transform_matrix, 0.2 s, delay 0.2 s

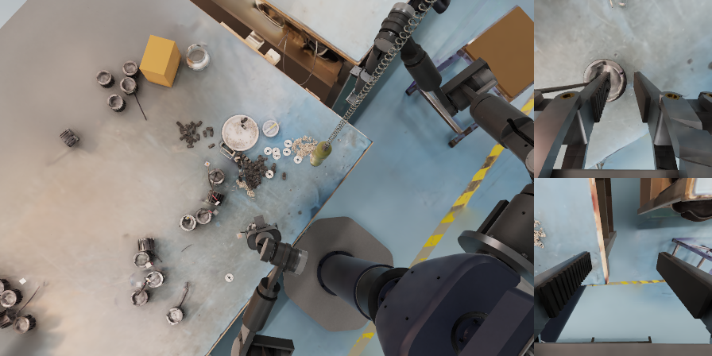R 447 -418 115, -6 -1 -100, -2 -100 1, 74. L 416 91 39, 14 -9 -99, -58 -81 -1, 29. Camera 398 109 1376, 8 -11 -99, -76 -65 1
right matrix: 0.998 -0.016 -0.059 0.447 -0.017 -1.000 -0.009 -0.418 -0.059 0.010 -0.998 0.115; gripper: 0.074
left matrix: 0.802 -0.580 0.142 0.416 -0.572 -0.815 -0.094 0.091 0.170 -0.005 -0.985 0.039; gripper: 0.029

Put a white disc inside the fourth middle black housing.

right matrix: 0.998 -0.016 -0.058 0.448 -0.017 -1.000 -0.008 -0.420 -0.058 0.009 -0.998 0.115
left matrix: 0.802 -0.580 0.142 0.415 -0.572 -0.815 -0.094 0.090 0.170 -0.005 -0.985 0.045; gripper: 0.035
